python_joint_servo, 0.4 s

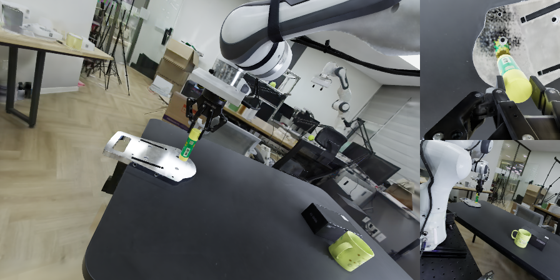R joints 43 48 7 -74 -6 121 52, 504 547 126, 0 -1 -100, 3 100 -1, 31. Camera 2 487 318, 94 2 -35, 20 -86 48
arm.servo_j([0.744, 0.833, 0.121, -1.294, -0.109, 2.115, 0.908])
arm.gripper.move(0.031)

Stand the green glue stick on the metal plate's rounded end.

arm.servo_j([0.743, 0.868, 0.125, -1.278, -0.106, 2.147, 0.907])
arm.gripper.move(0.000)
